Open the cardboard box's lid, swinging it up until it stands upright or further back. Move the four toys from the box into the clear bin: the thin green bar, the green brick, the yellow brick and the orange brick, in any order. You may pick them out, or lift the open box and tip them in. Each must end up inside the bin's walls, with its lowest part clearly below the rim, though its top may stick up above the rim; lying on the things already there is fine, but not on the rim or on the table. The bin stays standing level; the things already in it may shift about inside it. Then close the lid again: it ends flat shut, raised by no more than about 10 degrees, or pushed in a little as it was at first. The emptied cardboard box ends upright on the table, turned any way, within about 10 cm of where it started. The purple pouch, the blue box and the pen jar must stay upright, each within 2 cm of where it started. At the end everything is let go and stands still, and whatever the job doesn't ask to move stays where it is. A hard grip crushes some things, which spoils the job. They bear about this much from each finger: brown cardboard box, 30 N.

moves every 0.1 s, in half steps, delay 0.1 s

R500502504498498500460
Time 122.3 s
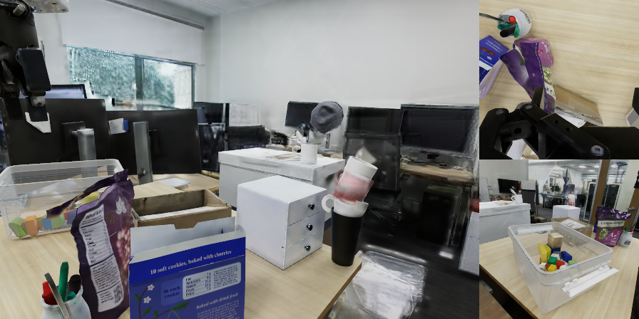C513 R413515366506600502417504555088e325447277

R501504506496496500460
R509520533482484504460
R515538559468470507460
R526558594451454510463
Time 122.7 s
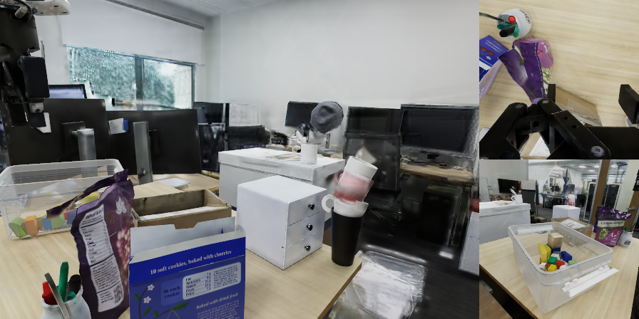C513 R412518367505600498414506551057e329444282

R537570623437444513473
R544576639429438516482
R547576645425438518492
R550574642425438518500
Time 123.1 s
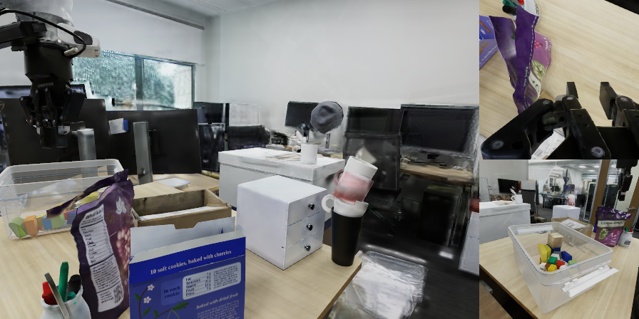C513 R415529383507596472403513521029e345438304

R552572640425440518500
R569572621427440518500
R581572603427440518500
R593568574433448516500
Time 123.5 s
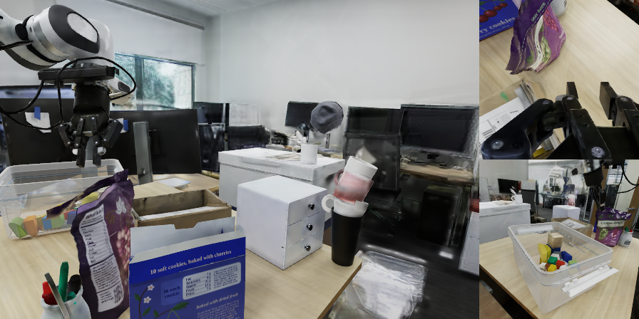C513 R422541399515582444401508485029e362442335

R595562554439454513500
R585546535451464510500
R574532522461470509500
R550510516472482506500
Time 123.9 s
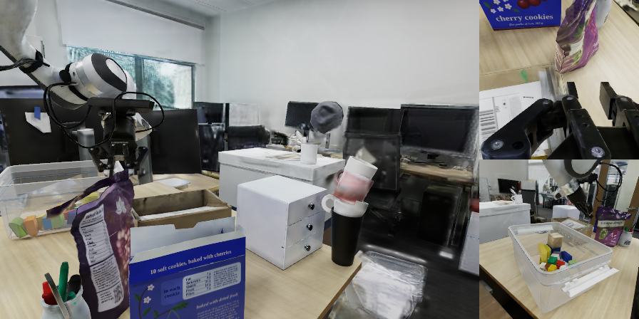C513 R435553404525566429407496463029e372452353

R533494511482490506500
R519484510488496503500
R511480509492498501500
R509480507494498501500
